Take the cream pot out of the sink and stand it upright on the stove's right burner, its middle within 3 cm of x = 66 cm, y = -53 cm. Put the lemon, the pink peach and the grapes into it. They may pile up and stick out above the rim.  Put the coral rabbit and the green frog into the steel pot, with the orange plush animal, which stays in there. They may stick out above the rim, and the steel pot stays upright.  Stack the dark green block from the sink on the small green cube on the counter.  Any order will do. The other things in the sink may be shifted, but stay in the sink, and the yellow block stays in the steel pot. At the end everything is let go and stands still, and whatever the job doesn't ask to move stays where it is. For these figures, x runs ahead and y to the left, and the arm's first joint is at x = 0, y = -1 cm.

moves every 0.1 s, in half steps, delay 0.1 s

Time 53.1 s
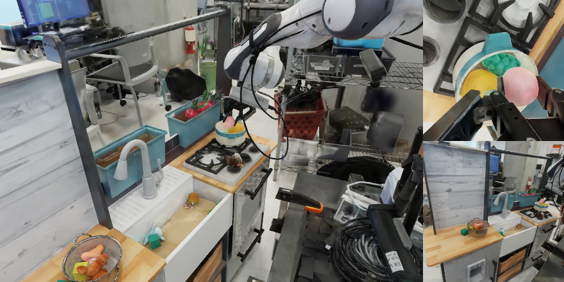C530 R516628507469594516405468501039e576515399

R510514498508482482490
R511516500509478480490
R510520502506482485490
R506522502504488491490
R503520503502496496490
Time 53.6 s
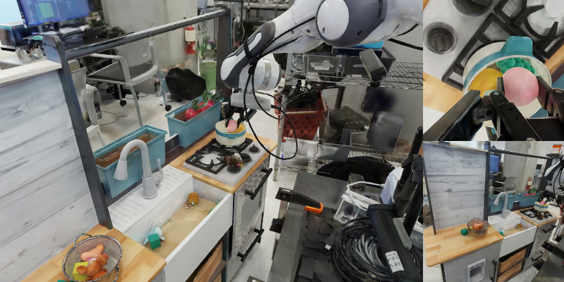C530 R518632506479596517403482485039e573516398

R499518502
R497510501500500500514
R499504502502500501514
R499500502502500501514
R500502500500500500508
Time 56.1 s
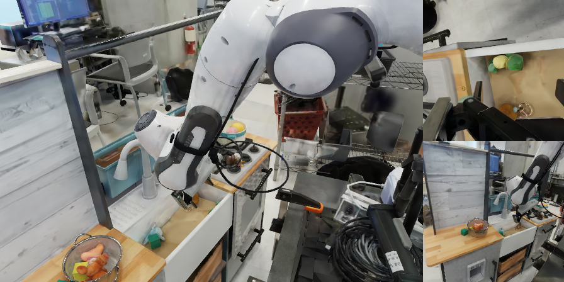C530 R494655430539588527444546431083e536516357

hold
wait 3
R508518506
R517534512497500501500
R524558519495498502500
R525566524
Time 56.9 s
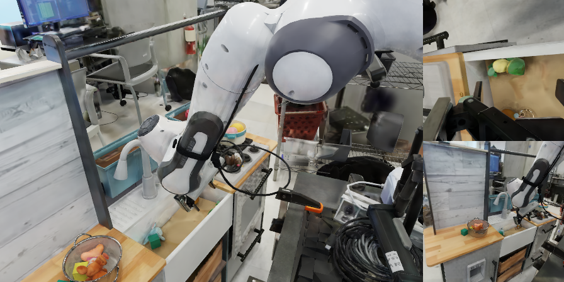C530 R497659432539588526444545431083e537519358

R520558519
R514548513
R508536506
R509530508
R506524507
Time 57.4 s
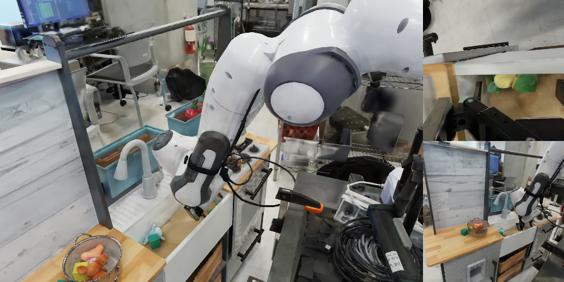C530 R502672436539589525444544430083e538529362

R503518503
R499510502499500502460
R499504502499500502460
R499502502499500502460
R499502497497500501460
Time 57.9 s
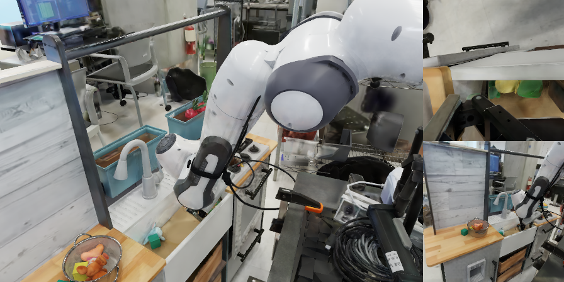C530 R503675437538589525444544430065e539532363

R499502497498500499460
R498500499500500500460
R498500499500500500460
R500502500500500500460
R500502500500500500460
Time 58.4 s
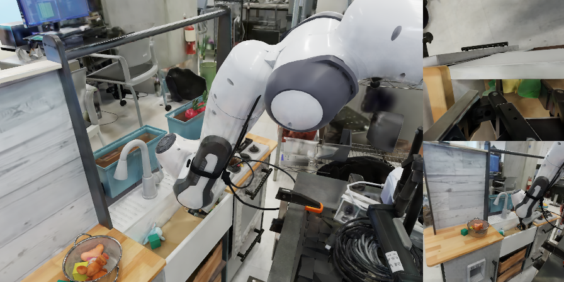C530 R503675437538589525444544430042e539531363

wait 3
R492480494
R485460489
R475434478
R472426475
R463420464501504503490
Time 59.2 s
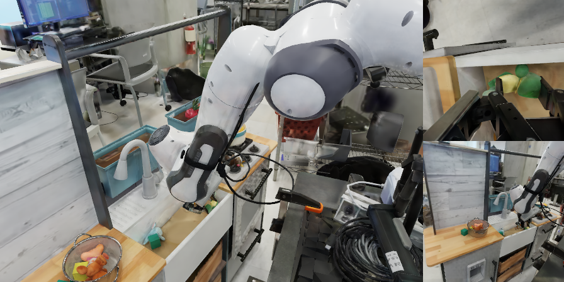C530 R498666434538589525444543429042e538525361

R458416456501506507490
R447408440502508510490
R442406432503510512490
R433418423503512512490
R432430420504512515490
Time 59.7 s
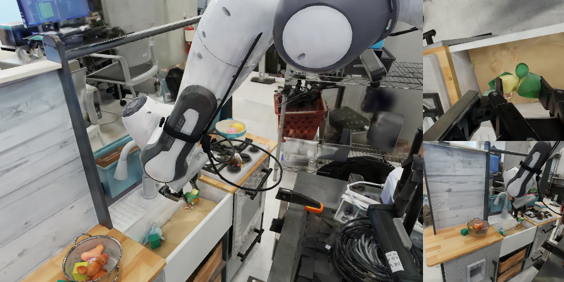C530 R483643420531592524435539435042e537507351

R423452417504512515490
R418464412504514517490
R413482410505514518490
R411488409505514518490
R411498409505514518490
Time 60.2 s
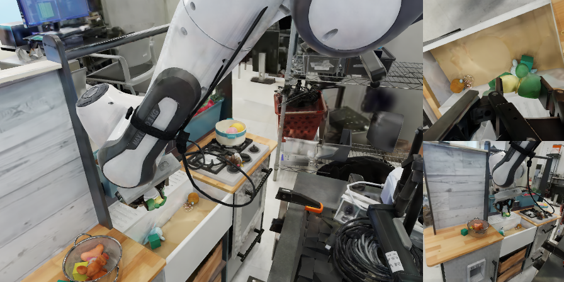C530 R460632397519595525422530445042e536501339

R409504413504514517490
R419508426504514517490
R427508432504512515490
R441510444503510512490
R449512452502508510490
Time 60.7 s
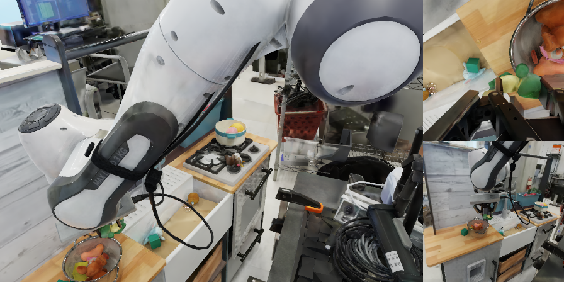C530 R439633375507596527413519455042e532508330

R463512469501508507490
R473510477502506505490
R489504491
hold
R500498504
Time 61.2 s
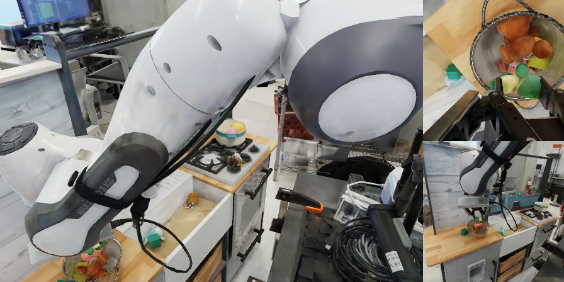C530 R431636368503596528410515459042e531515327

hold
hold
hold
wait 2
R498518499
R496534498499498502490
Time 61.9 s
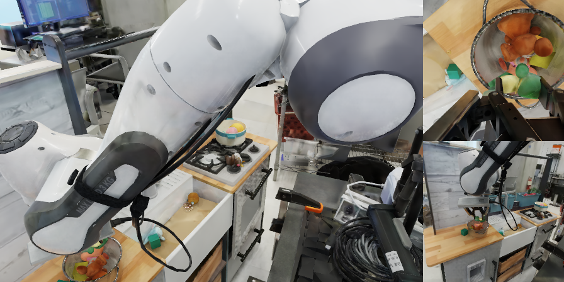C530 R431636368504596528410515460042e531515327

R496542500
R497534501
R497520501
R496514498
R497510501499500502521
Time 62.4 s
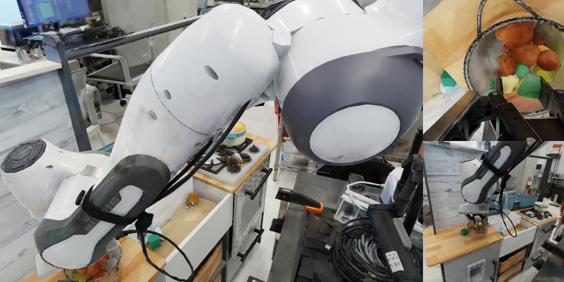C530 R431644368503596528410515459042e530521328

R497504501499500502521
R498500499500500500521
R499500497500500500514
R502476496500500500505
R504454495
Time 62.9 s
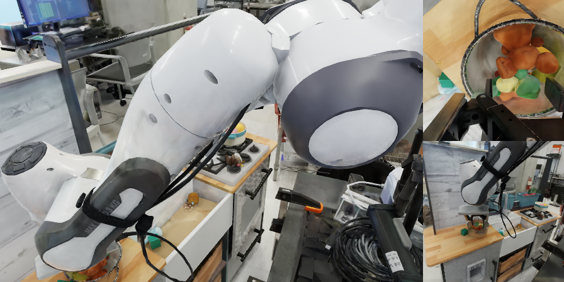C530 R431645368502596527410514459062e531520329

R525436522497498503500
R548438551494494504500
R570464591491492507500
R574484602488490508500
R570526596490490509490
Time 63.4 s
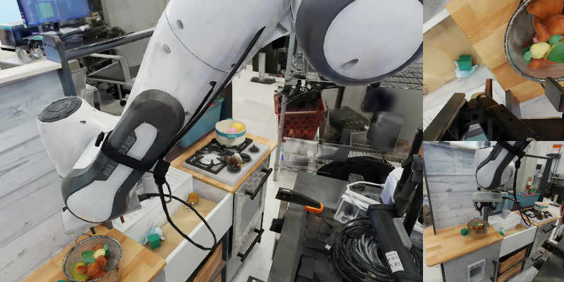C530 R441632381498597523411509455062e534504334

R563552586490492509490
R548576564492494508493
R535582554493494506500
R525576539497496503500
R516566533497496503500
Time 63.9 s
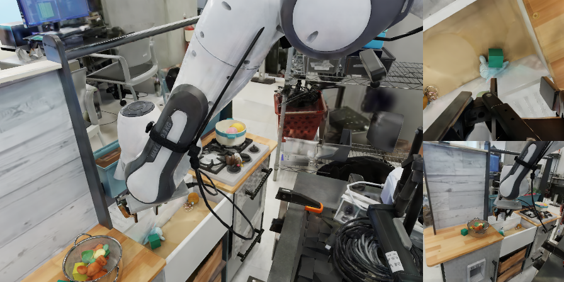C530 R456648401492598516414501450053e537506350

R509548524
R509538519
R502520510
R498506499
R496496498
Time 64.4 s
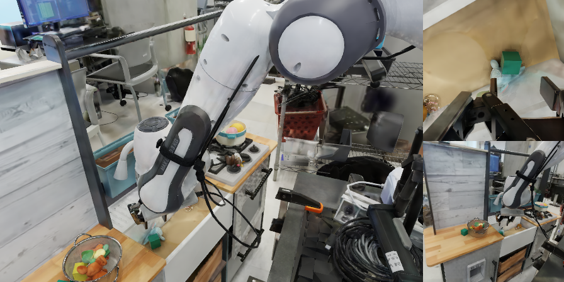C530 R459658406491599515414500448053e536515356

hold
hold
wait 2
R499518502504502502500
R497538503507506503500
R492564508511508505500
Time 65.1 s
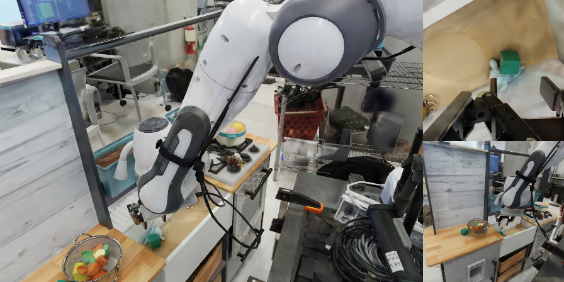C530 R459660406490598516414500449053e536517356

R489572510512508503500
R487562514508506501500
R487550516
R492538514
R494532513
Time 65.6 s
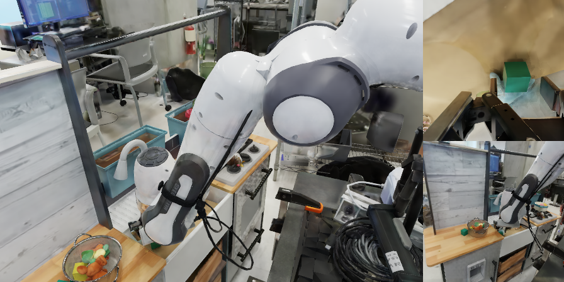C530 R457675409490597522412501453053e534533352

R495524507
R493518501
R497510503499500502460
R498506504499500502460
R497502501500500500460
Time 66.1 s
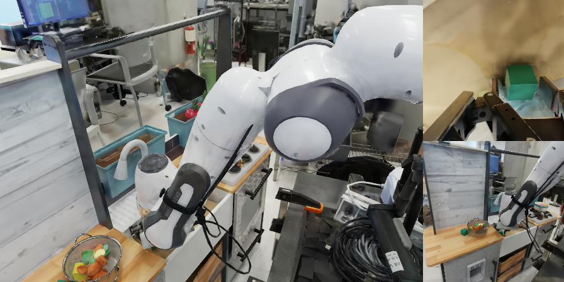C530 R457680410489597522412501453045e536539354

R498502499500500500460
R498502499500500500470
R499502502500500500471
R500502500500500500471
R498502499500500500471
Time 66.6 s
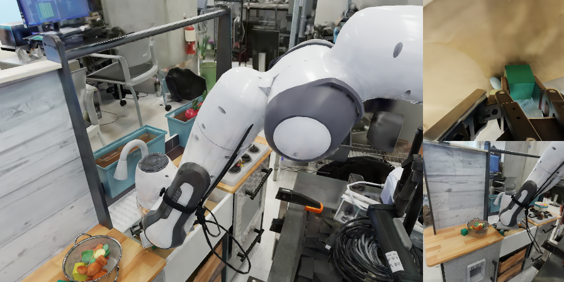C530 R456680410489597522412501453029e536539354

hold
hold
hold
hold
R504480495
R507460490
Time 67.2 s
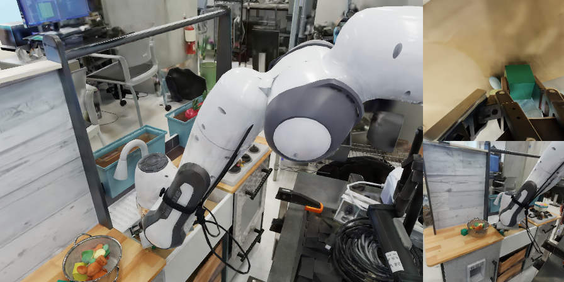C530 R456680410489597522412501453029e536538354

R508428482
R508414477500496500490
R504404467500484500490
R500400459501474503490
R490392441500462504490
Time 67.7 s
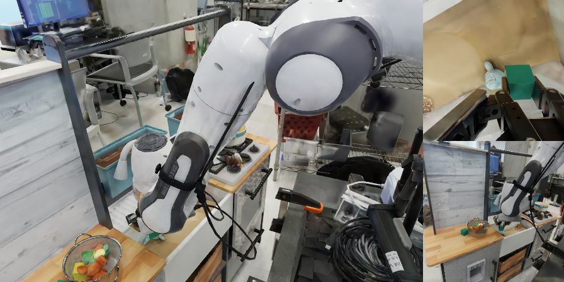C530 R456661404487597521416501446029e535518351

R487388434499452502490
R481400429499448502490
R477410433498444504490
R473438436498442504490
R468454438498442504490
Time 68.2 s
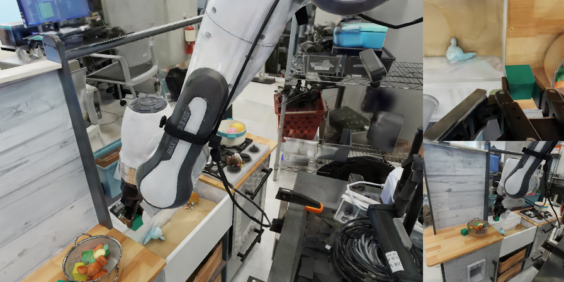C530 R450636386477596513450499413029e540496351

R464474443498442504490
R462482442498442504490
R457492449498442504490
R451500448498442504490
R441504444498442506490
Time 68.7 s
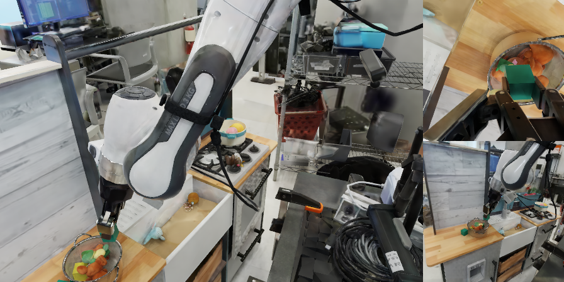C530 R440631371471596498503499400029e544496359

R437506444498442504490
R435506448498446504490
R434506452499450502490
R439506459501458503490
R443506465501464503490
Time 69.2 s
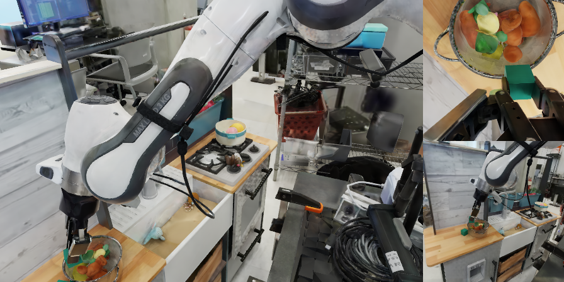C530 R424633357473595483551499414029e541511364

R455504472499472502490
R464504478497480501490
R480500491499488502490
R491496496
R498494499
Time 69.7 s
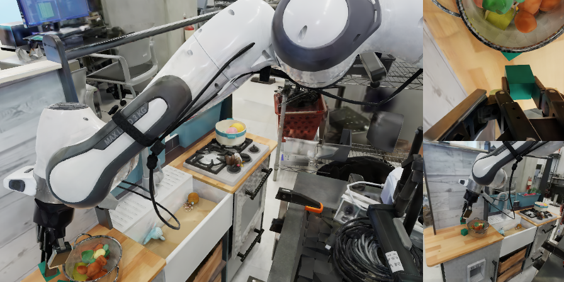C530 R415635351476594477567499425029e537522360

R500494500
R501494498
R501494498
R501496498
hold
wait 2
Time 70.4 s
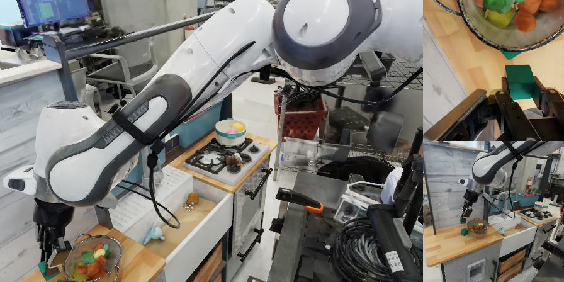C530 R415634351476594477567500426029e537523360

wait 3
R502520501497502503490
R505538504495502507490
R503546503496500505490
R500536500
R494520498
R496520498
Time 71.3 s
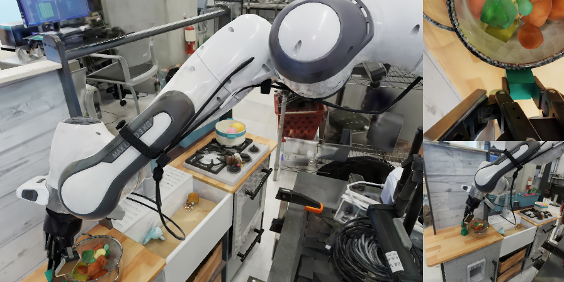C530 R416642351473593475567499425029e538528361

R498522504
R498518504
R497508501502500501520
R498504499502500501520
R497502501500500500520
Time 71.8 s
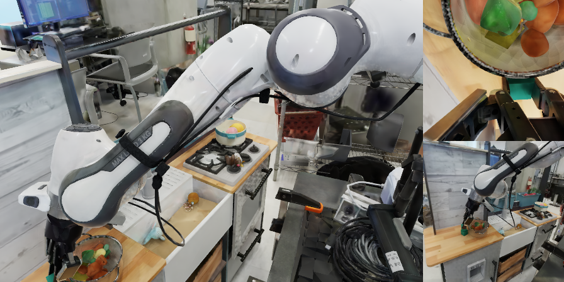C530 R416646351473593475567500426032e537531360

R499504502500500500513
R499484502
R500464500
R504438502
R511428505
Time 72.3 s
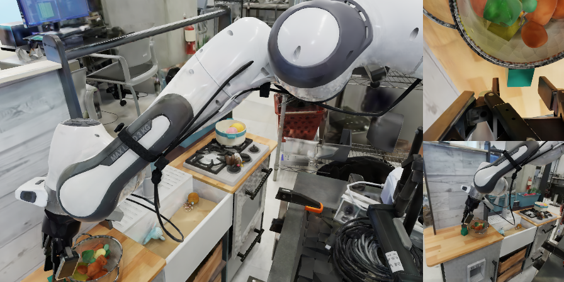C530 R415641352472593475567500426049e538527361

R519430511499500497540
R524432515498500499540
R521444516500500500537
R519454512500500500528
R509472504500500500519
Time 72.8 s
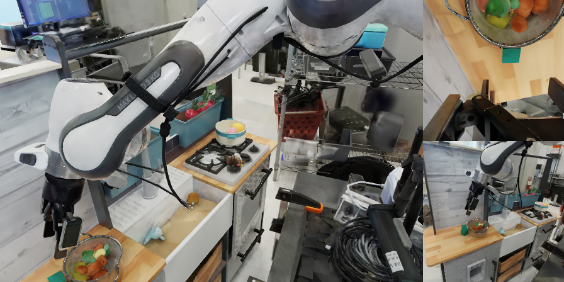C530 R420623355473593475567500426074e542511366

R506480502500500500509
R504492502
R503498499
hold
hold
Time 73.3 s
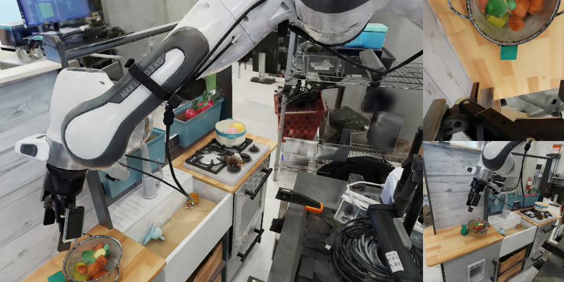C530 R421620356473593476567500426088e543507367

hold
hold
hold
hold
hold
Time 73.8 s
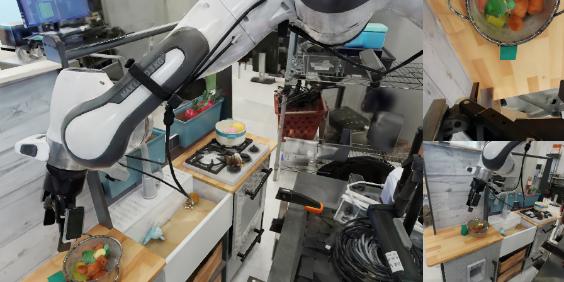C530 R421620356473593475567500426088e543507367

hold
hold
hold
hold
hold
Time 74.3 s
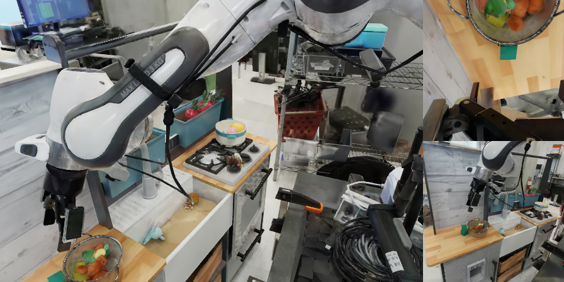C530 R421620356473593475567500426088e543507367

hold
hold
hold
hold
hold
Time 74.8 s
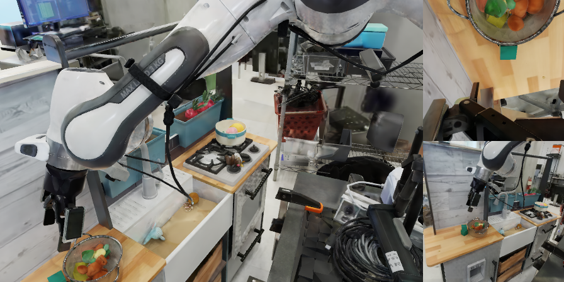C530 R421620356473593475567500426088e543507367

done
